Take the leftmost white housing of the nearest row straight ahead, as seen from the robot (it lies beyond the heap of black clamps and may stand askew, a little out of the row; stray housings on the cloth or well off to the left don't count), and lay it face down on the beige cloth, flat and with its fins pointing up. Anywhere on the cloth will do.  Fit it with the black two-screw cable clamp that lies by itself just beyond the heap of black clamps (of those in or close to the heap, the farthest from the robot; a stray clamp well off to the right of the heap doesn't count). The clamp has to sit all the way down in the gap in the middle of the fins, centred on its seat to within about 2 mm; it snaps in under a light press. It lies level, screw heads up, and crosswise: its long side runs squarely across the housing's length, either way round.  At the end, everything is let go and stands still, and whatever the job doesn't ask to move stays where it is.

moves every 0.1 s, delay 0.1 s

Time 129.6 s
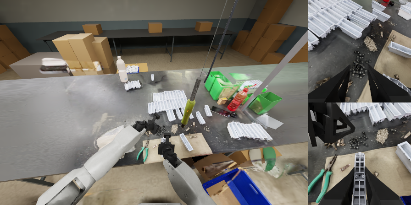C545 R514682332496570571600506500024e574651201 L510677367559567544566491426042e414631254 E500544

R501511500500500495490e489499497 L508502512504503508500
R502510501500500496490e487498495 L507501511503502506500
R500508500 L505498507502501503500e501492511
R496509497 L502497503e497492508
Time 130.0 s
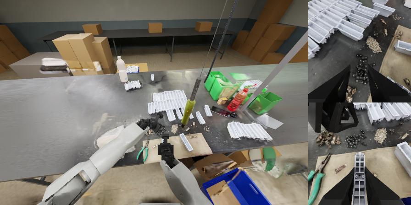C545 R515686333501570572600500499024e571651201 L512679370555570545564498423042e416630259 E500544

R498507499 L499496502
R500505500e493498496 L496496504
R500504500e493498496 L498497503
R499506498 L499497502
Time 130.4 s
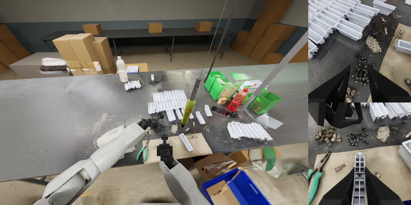C545 R514688333500570571600500500024e570651201 L512679369555571544564499423042e416629260 E500544

R500505498 L500497501
R501502499 L500498501
L499498501
hold
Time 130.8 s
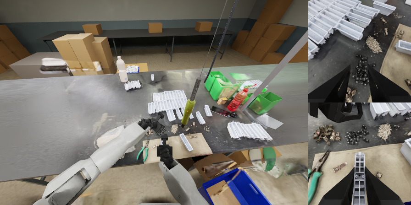C545 R514690332500570571600500500024e568651200 L512679370555571545564499423042e416629261 E500544

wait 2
R500499500500500500520 L501505502498502502500
R500499500500500500520 L502511505496504504500
R500498500500500500518e505499503 L501506505497503503500e505493513
R500486494 L504506507497503505500
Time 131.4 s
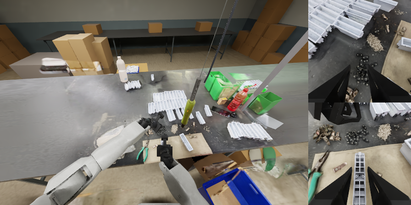C545 R514690332500570571600500500041e569651200 L512682371554573541562499422042e416628263 E500544

R501487494e510498501 L505505503498503504500e506494512
R500478492 L505509506496503505500
R507477486501499500500 L506508506497503503500
R516473481501498500500 L506509508498502503500
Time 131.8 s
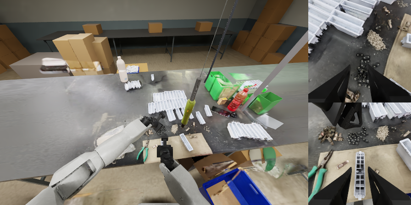C545 R514683329499569572600500501042e573650197 L512687373550579535559499419042e419626268 E500544

R517481483501498500500e511494477 L508505504
R523488484501497500500e518492477 L510504501
R526490482502496501500 L510504501
R531490479502495500500 L509506501e505495507
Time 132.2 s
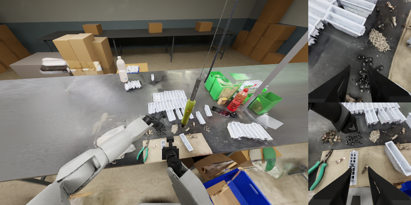C545 R522677324497568573600501504042e578648191 L515688375550579535558499419042e422625271 E500544

R525494486501497499500 L507503500e502494507
R523493487502497500500 L503498502
R522489484503496501500 L501495503
R531488481503496500500 L501497502
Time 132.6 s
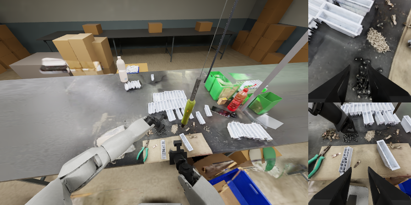C545 R531674318492565575600501510042e591645185 L517691374550580534557498418042e423625273 E500544

R525495486
R521494485501496500500
R522490483502495501500e543476489 L501498499
R533487481503495500500e552469487 L501498499
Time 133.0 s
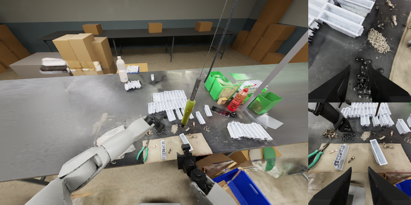C545 R541670311486562577599502516042e607638178 L517690375550580534558498418042e423624273 E500544

R526493486501497498500
R522495485501497499500 Le497494504
R518492484501496502500 Le496493505
R525490485502497500500 L499497501
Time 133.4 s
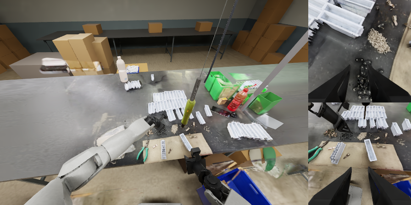C545 R550667307484560578598501520042e619630175 L517691374550580534558499418042e423624273 E500544

R522495486501498499500 L497497503
R511497489 L498499501
R508497491500498501500
R508495493
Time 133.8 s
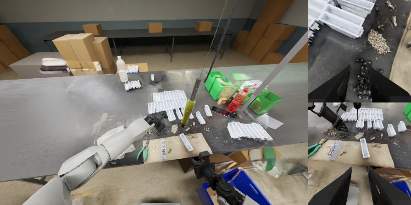C545 R558665302481558579597500523042e629621170 L517690375550579534558499418042e423623274 E500544

R510495495501499499500
R507497494
R506497495500499500500
R506497495 Le497493504
